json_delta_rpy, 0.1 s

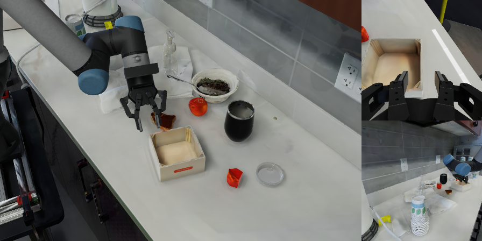R 423 -195 108, -11 -70 -71, -99 15 0, 42. Camera 157 -977 925, 30 65 -70, 91 -42 0

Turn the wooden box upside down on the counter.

{"arm": {"position": {"x": -0.8, "y": -8.6, "z": -8.3}, "grip": 0.37}}
